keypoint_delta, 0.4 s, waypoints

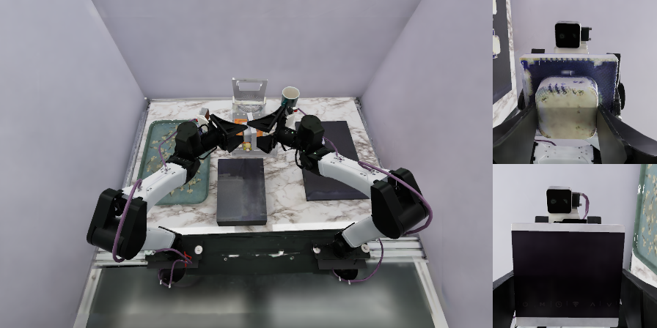R 23 573 449, -87 3 50, 5 100 2, 88. L -12 574 448, 79 3 61, 1 -100 4, 53. Camera 851, 0 87 49, 100 0 0

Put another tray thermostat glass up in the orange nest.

R509499502502501506501501503 L499501500501518498502476501
